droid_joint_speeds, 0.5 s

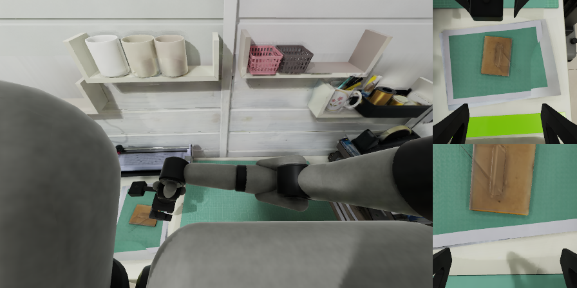R joints -28 -11 -79 -83 19 70 -12, 315 244 86, 1 35 -94, 100 -3 0, 89. L joints -55 99 -74 -85 29 -42 -72, 298 428 270, -2 -54 -84, -100 2 1, 60. Torso joints 703. Base. Camera 62 60 656, 70 -1 -71, -1 -100 0

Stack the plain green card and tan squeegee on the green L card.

[-0.43, 0.69, -0.11, -0.56, 0.06, -0.17, -0.24, 0.00, 0.00, 0.00, 0.00, 0.00, 0.00, 0.00, 0.00, 0.33, 0.000, 0.000, 0.000, 0.000]
